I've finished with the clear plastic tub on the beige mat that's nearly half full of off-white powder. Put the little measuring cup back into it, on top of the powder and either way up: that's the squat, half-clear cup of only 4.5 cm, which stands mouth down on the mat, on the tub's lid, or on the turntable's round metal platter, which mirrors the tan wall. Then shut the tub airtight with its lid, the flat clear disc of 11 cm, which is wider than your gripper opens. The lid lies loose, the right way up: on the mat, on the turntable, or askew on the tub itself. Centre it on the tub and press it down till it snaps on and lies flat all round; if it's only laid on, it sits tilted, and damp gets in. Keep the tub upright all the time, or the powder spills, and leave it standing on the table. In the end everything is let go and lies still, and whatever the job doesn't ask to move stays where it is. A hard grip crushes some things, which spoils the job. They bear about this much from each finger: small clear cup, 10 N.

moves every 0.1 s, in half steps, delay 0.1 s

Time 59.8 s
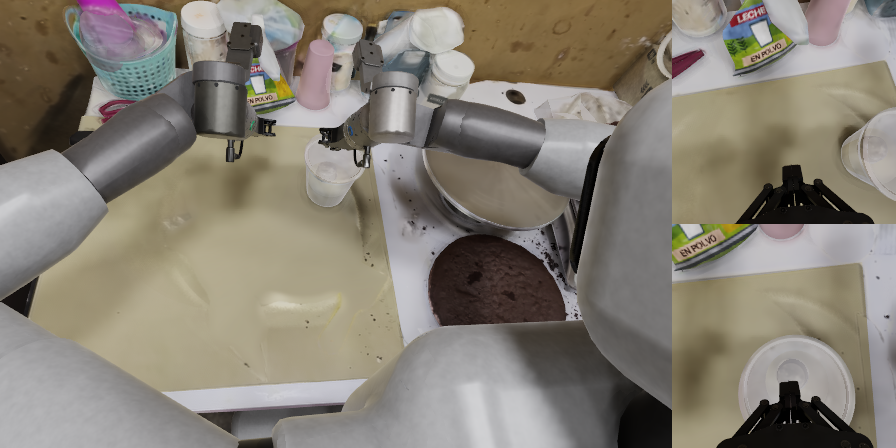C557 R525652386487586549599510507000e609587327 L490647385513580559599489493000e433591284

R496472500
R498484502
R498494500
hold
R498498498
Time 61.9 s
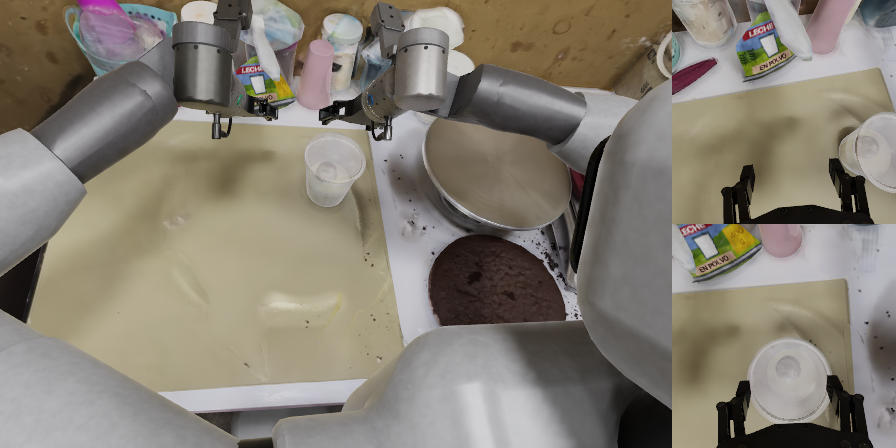C557 R528636386486586549599511508072e613580328 L486636385513580558599488493072e431587283

R506478502 L492474502
R502488502 L496484502
L498492500
L498494500
L498496502
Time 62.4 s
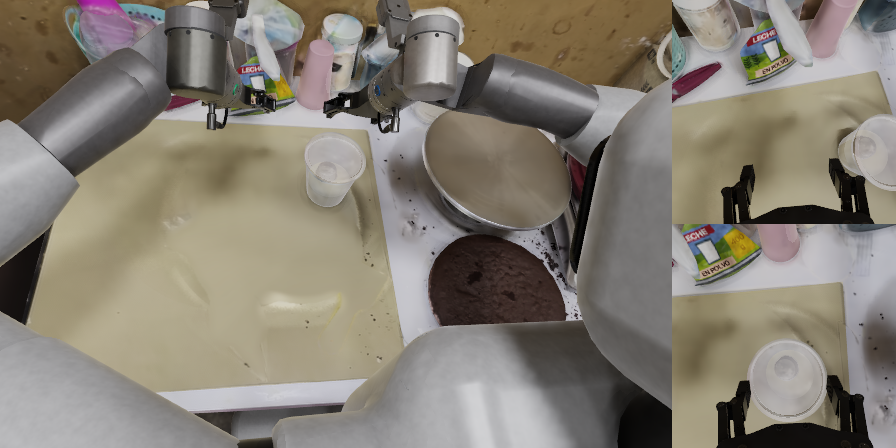C557 R529632386486586549599511508072e615579328 L485632385513580558599488493072e431585283

L500496502
L500496502
L500496500
hold
hold
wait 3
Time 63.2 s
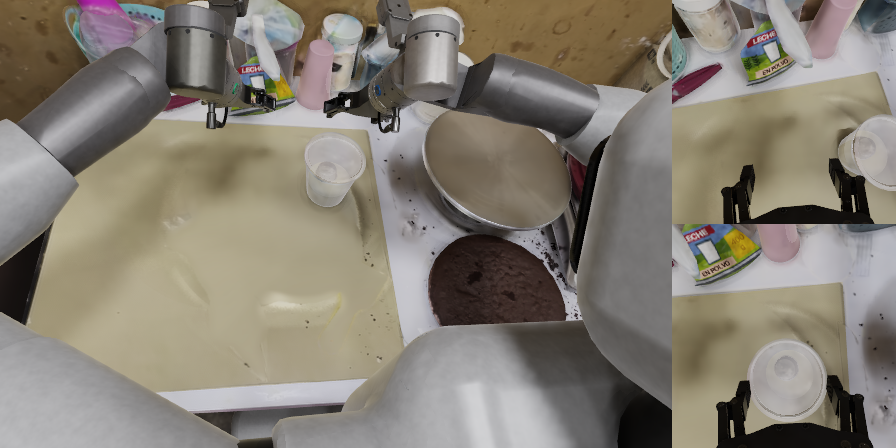C557 R529632386486586550599511508072e615579328 L485632385513580559599488493072e431585282

hold
hold
hold
hold
hold
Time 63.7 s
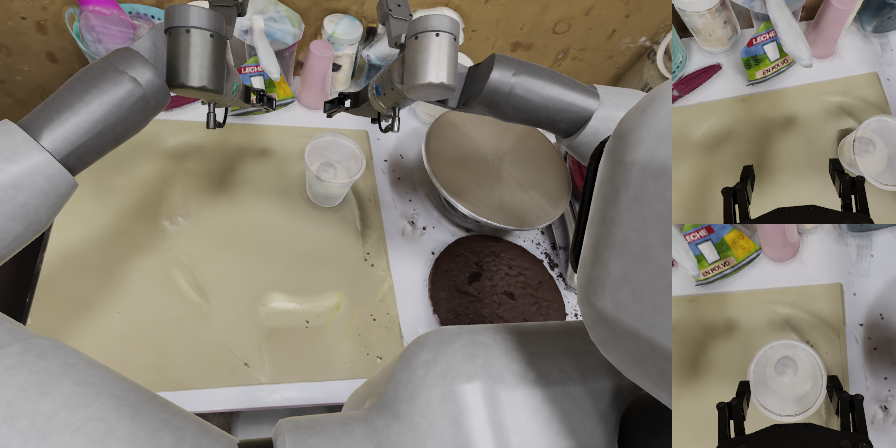C557 R529632386486586550599511508072e615579328 L485632385513580559599488493072e431585282

hold
hold
hold
hold
hold
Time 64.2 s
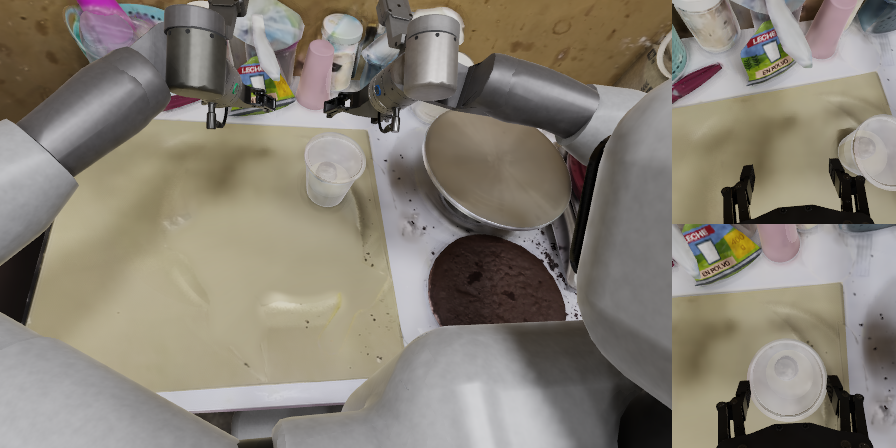C557 R529632386486586550599511508072e615579328 L485632385513580559599488493072e431585282

done
